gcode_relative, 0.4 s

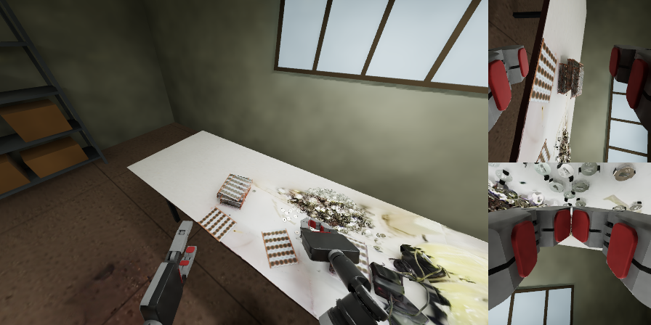R 509 -297 41, 81 -8 -57, 10 99 0, 9. L 411 207 95, 97 -4 -25, 25 -3 97, 106. Base. Camera 77 -1 713, 79 0 -61, 0 -100 0

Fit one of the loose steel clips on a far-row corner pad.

T1 G91 G1 X-12.6 Y26.7 Z0.4 A0.5 B-5.8 C-1.4 S8.8
